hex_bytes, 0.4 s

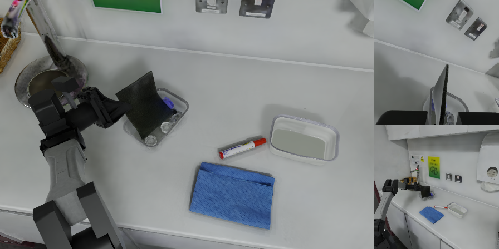R -155 667 440, 69 14 71, 64 -58 -50, 4. Camera 750, 0 86 50, 100 0 0

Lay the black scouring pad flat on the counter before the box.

ACFA716A384288D831FFF
